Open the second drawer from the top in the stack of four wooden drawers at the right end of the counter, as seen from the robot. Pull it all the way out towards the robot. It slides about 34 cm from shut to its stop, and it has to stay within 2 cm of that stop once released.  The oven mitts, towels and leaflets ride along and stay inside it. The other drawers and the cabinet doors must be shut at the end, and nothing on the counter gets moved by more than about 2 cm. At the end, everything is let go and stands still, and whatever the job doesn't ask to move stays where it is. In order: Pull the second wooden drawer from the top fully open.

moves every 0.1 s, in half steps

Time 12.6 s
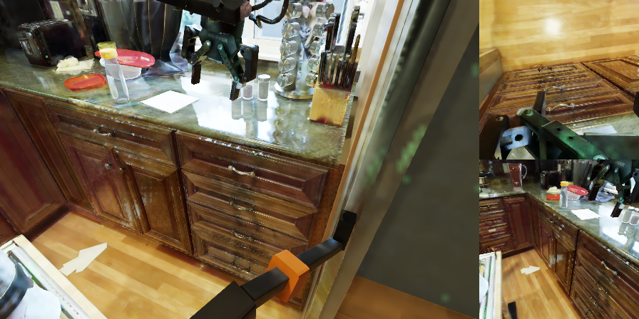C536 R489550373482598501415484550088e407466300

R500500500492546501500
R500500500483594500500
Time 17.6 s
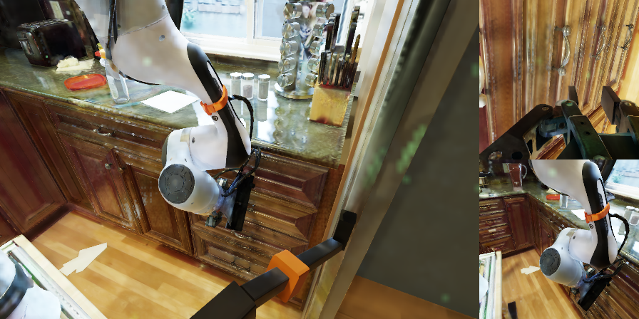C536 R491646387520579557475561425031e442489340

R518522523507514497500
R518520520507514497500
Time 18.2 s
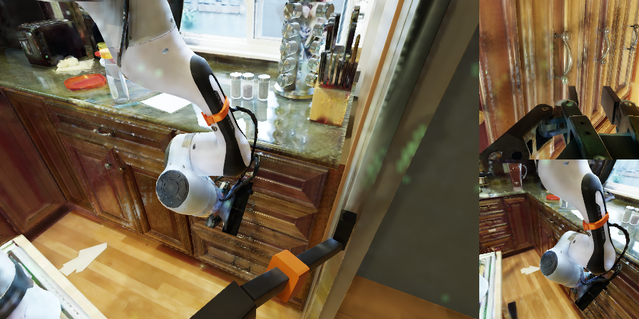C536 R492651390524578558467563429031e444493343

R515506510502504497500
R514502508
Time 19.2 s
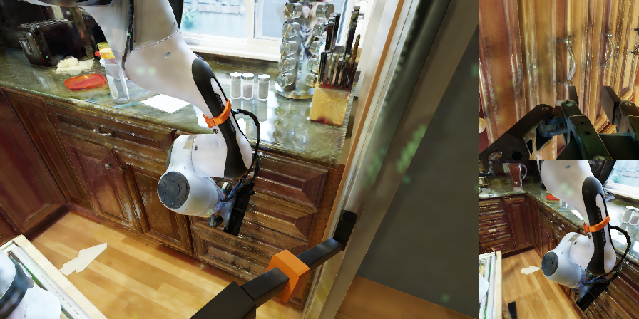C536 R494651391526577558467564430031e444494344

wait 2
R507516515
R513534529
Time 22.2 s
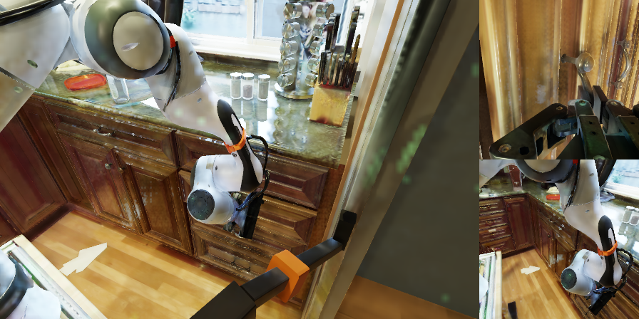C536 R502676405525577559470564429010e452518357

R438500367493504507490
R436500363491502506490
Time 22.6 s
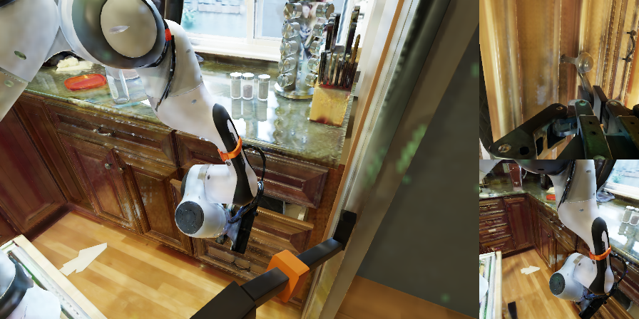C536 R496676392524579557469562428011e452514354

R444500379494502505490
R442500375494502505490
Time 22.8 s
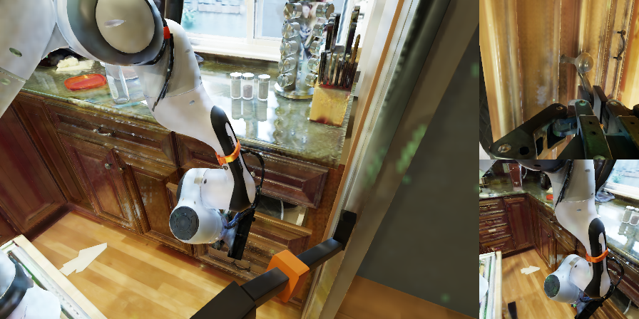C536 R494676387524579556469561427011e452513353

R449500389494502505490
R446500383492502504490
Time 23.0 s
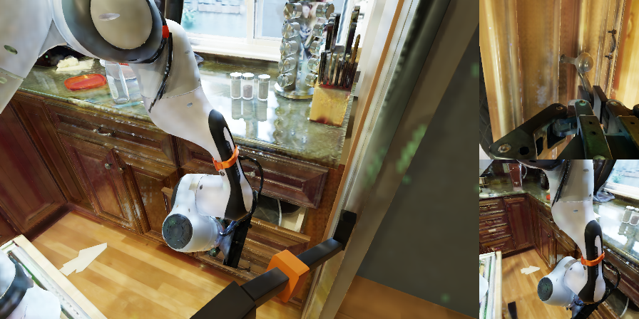C536 R491676381524580556469561427011e453512352

R446500380491502506490
R443502373491502506490
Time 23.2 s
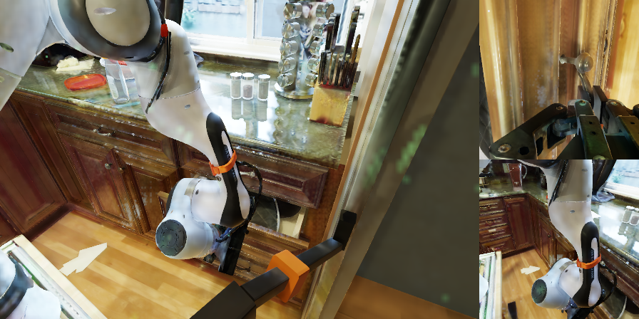C536 R489676376524580555468560426011e453511351

R450500388494502505490
R448500384494500505490
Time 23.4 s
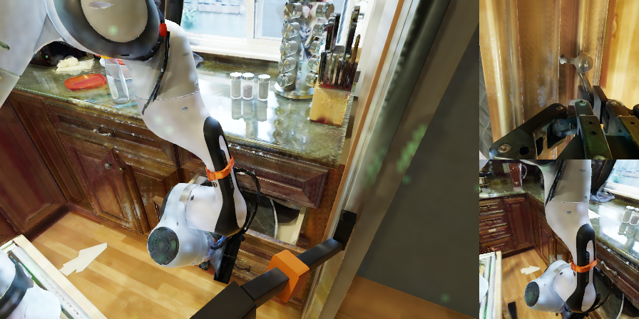C536 R487676370524581554468559426011e453510350

R446502380493500507490
R443502373493500507490
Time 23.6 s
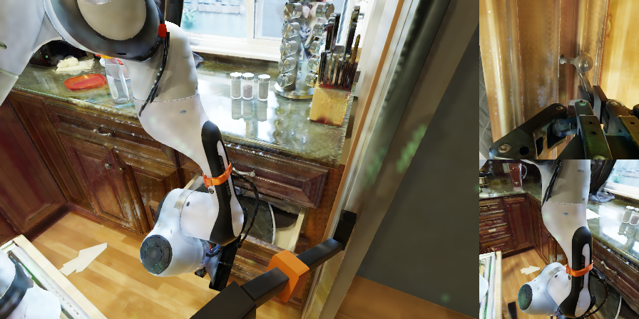C536 R484676365524581553468558425011e454509349

R450502388493500507490
R448502384493500507490e528490458
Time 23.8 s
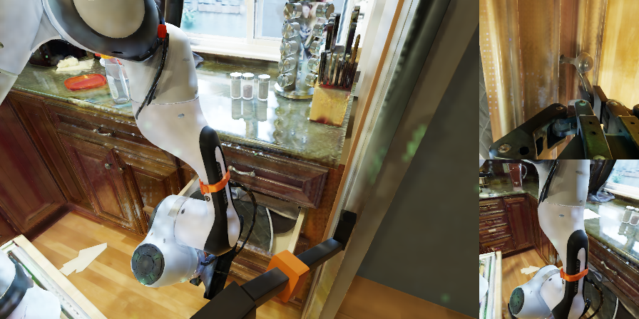C536 R482676360523582553468558425011e455509348

R446502380493500507490e530492455
R445502374493500507490
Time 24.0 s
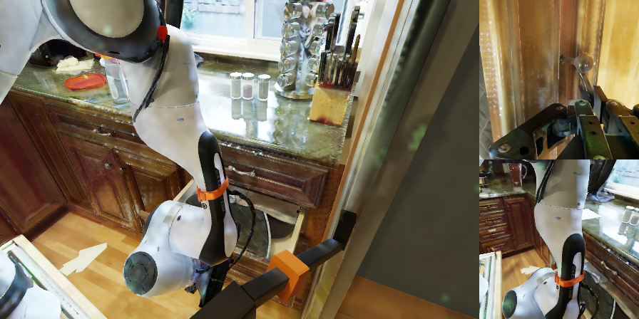C536 R480676355523582552468557424011e456508346

R442502368493502507490
R442502365491502506490
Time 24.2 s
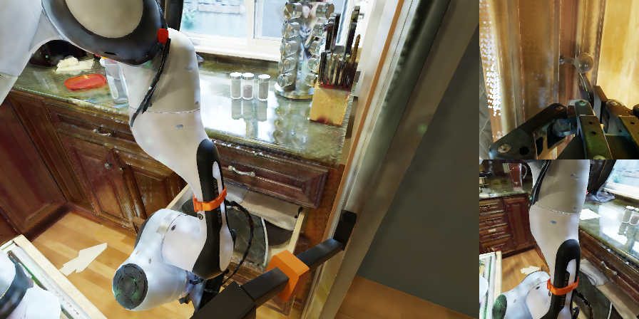C536 R477675349522583552467556424011e457508344

R450502385494502505490
R455502394495502504490
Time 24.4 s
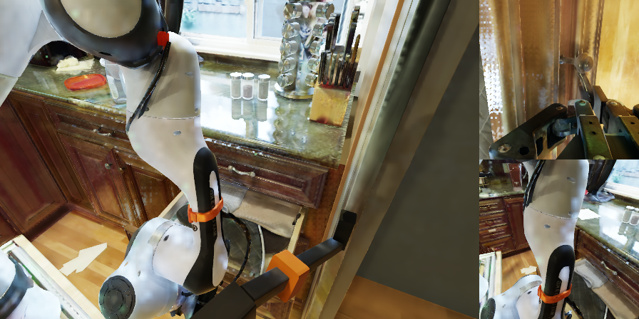C536 R473675340521584550467554423011e459508341

R458502404
R463502414
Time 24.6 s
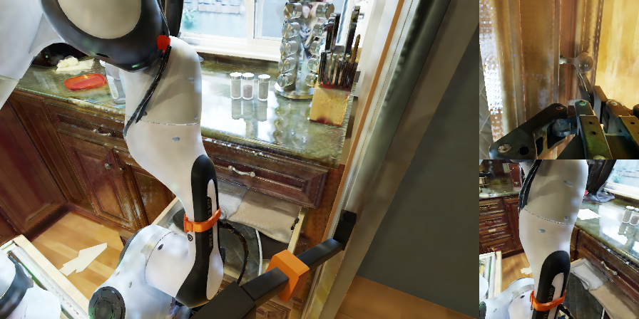C536 R471675336521584549467554422011e460508340

R467502419
R471502430
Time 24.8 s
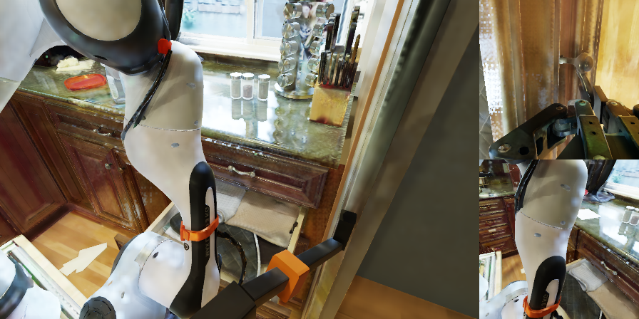C536 R470675332521584549467554422011e461509339

R474502440
R481502452
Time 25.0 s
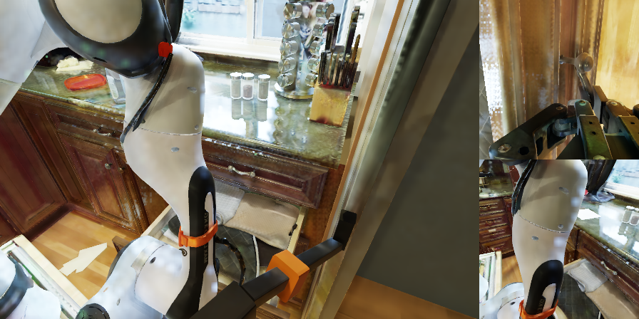C536 R469675331522584550467554423011e462509338

R483502456
R492502477498502503514
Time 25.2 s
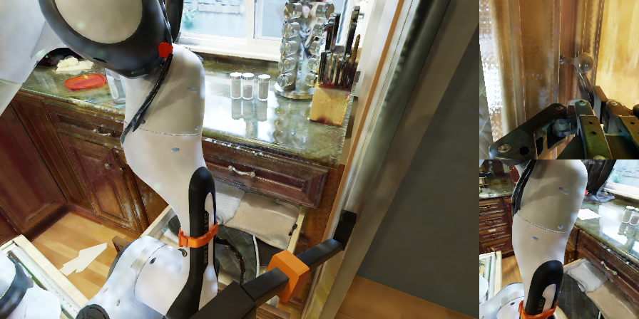C536 R469675331521584550467554423011e462509338

R501502498498502503514
R499492494498502503514
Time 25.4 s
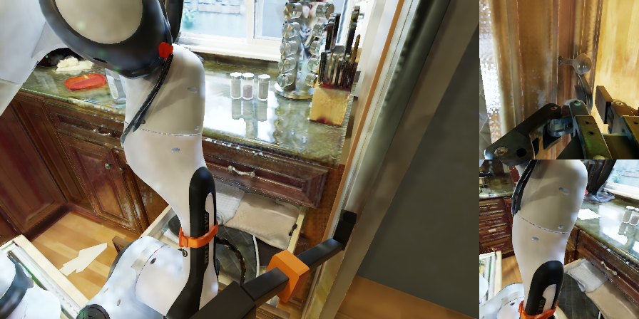C536 R469676331521584549467554422022e462510338

R496482492498502503506
R487460483
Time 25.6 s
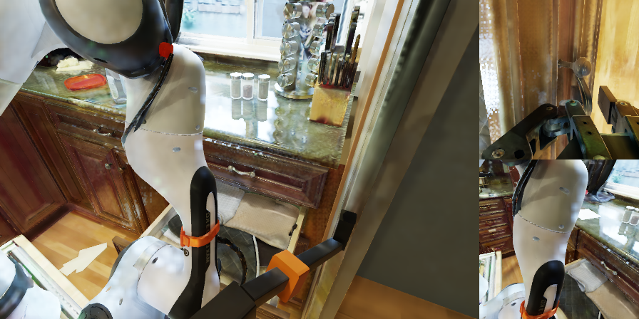C536 R470676330521585549467553422025e462509338

R484438478
R484404484500502503511
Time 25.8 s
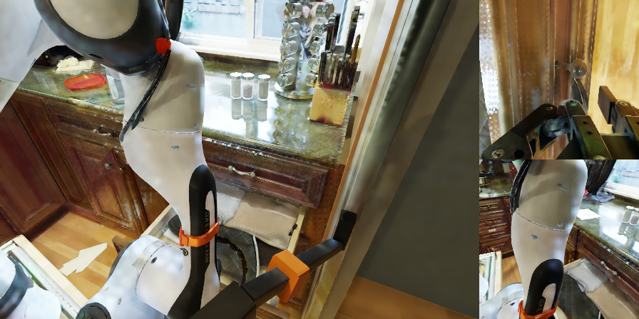C536 R470674328522585547466552421026e461507337

R483374493502500504511e427364430
R485354507505500503540e401344419
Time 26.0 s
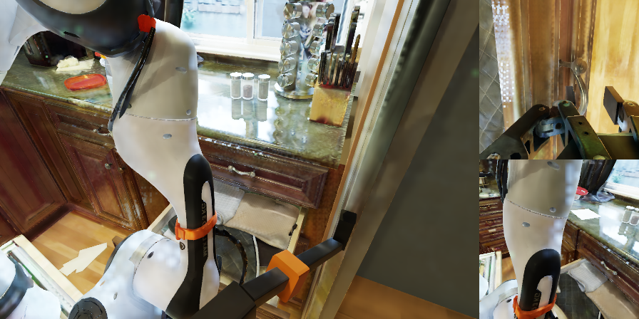C536 R470668327521586546466551421036e458501335

R488344521506500502540
R490354525507500500540
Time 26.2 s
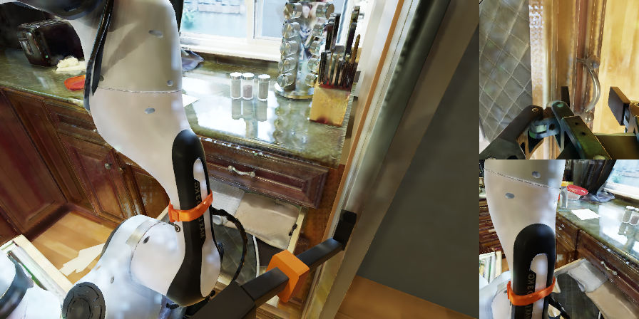C536 R471660328521586546466550421049e452492330

R487370525507500500540
R484404526507500500534
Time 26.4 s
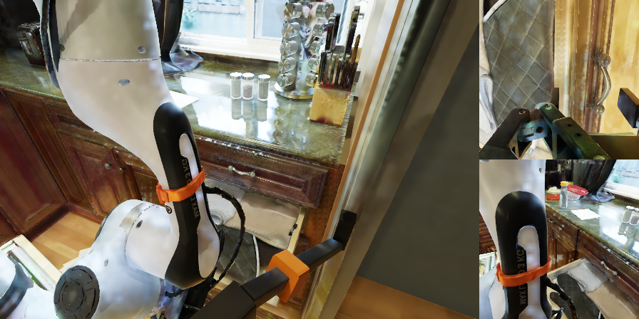C536 R472652329522586546465551421067e446484326

R478436516506498502525
R471462509505498503516
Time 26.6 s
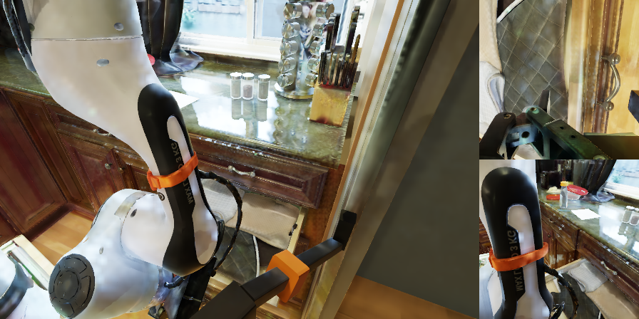C536 R473648331523585547466552422084e442481323

R472478502505496503508
R473484500
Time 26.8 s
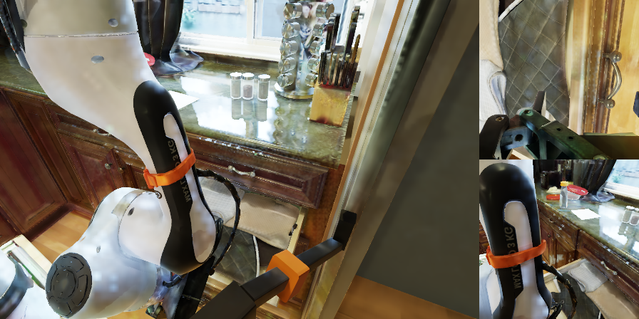C536 R472648331522585548466552422088e441480323

R476486500
R482484502
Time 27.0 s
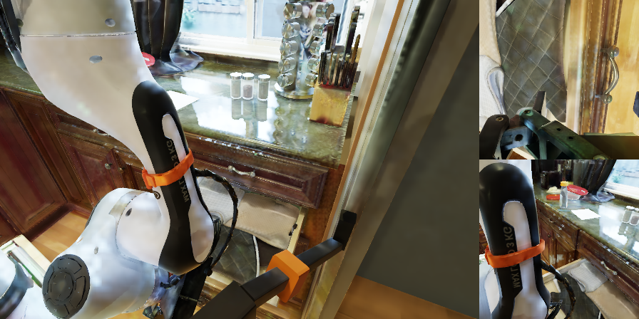C536 R470647330521585548466552422088e441480322

R490486503
R497488505
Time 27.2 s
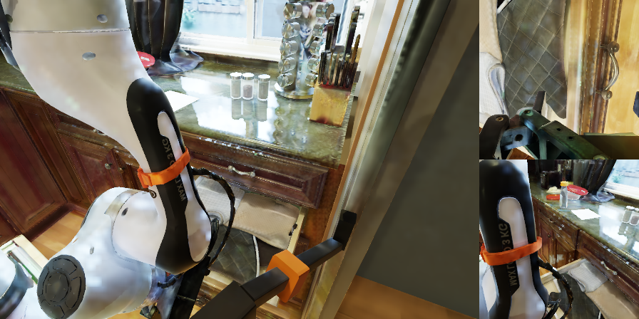C536 R469646330520585549466553422088e439479322

R500494503
hold
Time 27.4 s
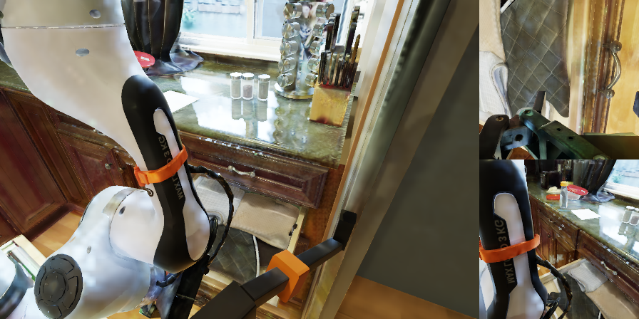C536 R469645331521585549466553423088e439478321

hold
R500504500
